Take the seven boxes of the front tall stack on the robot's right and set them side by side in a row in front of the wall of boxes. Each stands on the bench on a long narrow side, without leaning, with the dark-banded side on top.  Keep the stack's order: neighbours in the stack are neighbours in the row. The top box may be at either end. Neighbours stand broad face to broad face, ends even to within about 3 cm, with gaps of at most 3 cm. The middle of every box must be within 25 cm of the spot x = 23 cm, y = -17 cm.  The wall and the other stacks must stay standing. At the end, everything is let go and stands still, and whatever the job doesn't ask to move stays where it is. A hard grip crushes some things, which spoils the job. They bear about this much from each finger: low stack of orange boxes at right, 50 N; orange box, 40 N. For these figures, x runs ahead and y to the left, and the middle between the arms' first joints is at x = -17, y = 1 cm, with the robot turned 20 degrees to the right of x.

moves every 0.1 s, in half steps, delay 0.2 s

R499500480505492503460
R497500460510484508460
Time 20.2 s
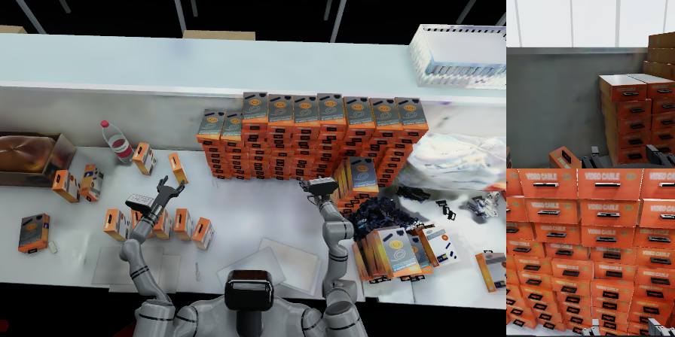C560 R560765388492556582599499511066e568754279 L420766389527526593596500472066e424757268

R502504429513480516462
R502504408518476521481e559512364
R510506385516484524492e550502333
R524508370514492524500
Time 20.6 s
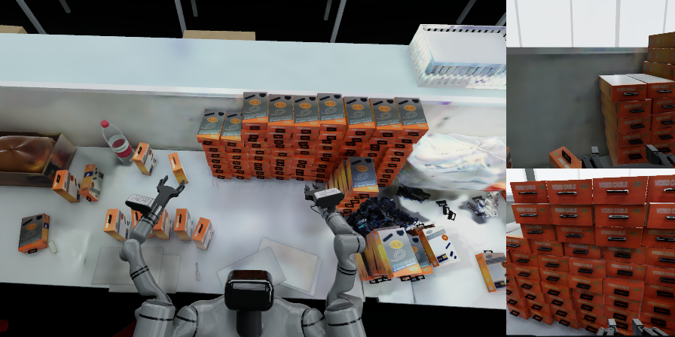C560 R558764378476547585597504525021e571756267 L420766389527526593596500472066e424757268

R523504366512500524500
R526502368509510527500
R530496369506518525500e425450351
R532496371505524528500e413436365
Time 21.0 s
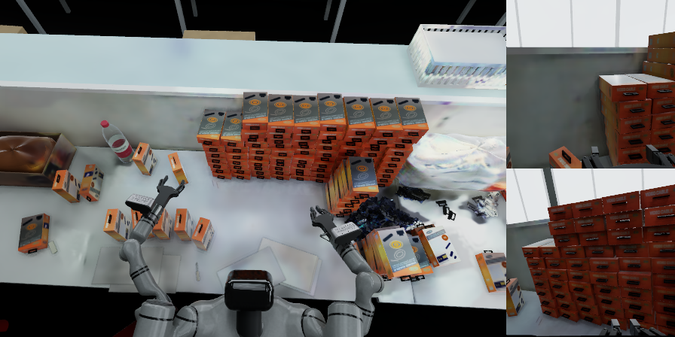C560 R561764353465533587593515532017e572754235 L420766389527526593596500472066e424757268

R540498369501528528500
R542496371499530531500
R549494374500532535500
R552492377501532538500e436428450
